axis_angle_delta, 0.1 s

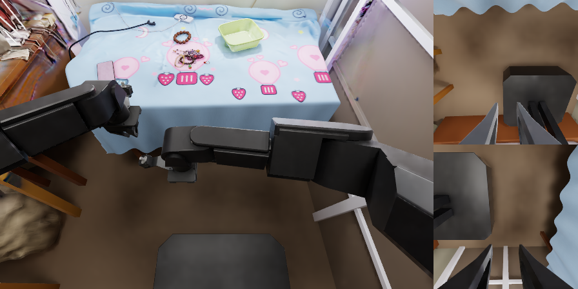R 417 108 74, 0 0 -100, 100 0 0, 31. L 537 282 103, 0 -1 -100, 0 -100 1, 22. Base. Camera 220 25 599, 49 0 -87, 0 -100 0

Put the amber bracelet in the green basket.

right position: 0.0 0.0 0.0; gripper: 3.1
left gripper: 2.1
base: 1.0 0.2 0.0
